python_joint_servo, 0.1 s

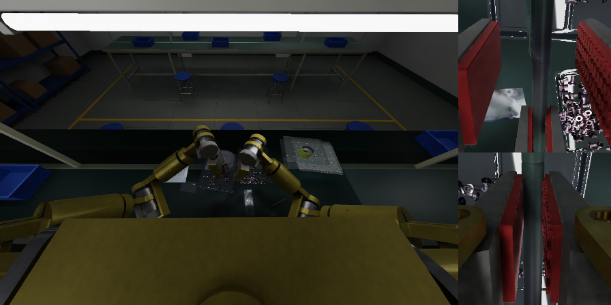R joints -76 113 -145 92 4 -110 -23, 364 -39 131, 2 19 -98, -99 13 1, 8. L joints -114 -109 148 -89 -18 108 -150, 371 31 152, -3 -19 -98, 99 -12 -1, 34. Torso joints 348. Base. Camera 63 1 836, 56 -1 -83, -1 -100 0
right.servo_j([-1.323, 1.977, -2.529, 1.612, 0.072, -1.912, -0.401])
right.gripper.move(0.008)
left.servo_j([-1.989, -1.909, 2.586, -1.553, -0.322, 1.882, -2.627])
left.gripper.move(0.034)
torso.move(0.348)
base.move(0.000, 0.000, 0.000)

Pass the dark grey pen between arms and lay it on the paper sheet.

right.gripper.move(0.003)
left.servo_j([-1.986, -1.907, 2.592, -1.531, -0.314, 1.855, -2.623])
left.gripper.move(0.028)
